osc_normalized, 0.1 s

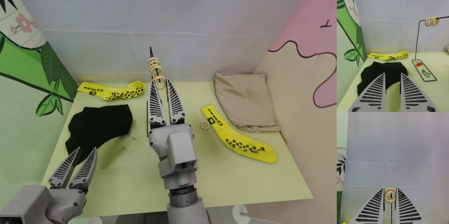R 541 21 313, 97 15 20, 15 -99 0, 28. L 419 244 151, 91 -5 -41, -5 -100 0, 37. Base. Head 0 54. Camera 289 33 586, 53 -8 -85, -6 -100 6

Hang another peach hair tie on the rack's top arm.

[0.060, 0.007, -0.032, 0.000, 0.000, 0.000, 0.70, 0.000, 0.000, 0.000, 0.000, 0.000, 0.000, 0.37, 0.000, 0.000, 0.000, 0.000, 0.000]
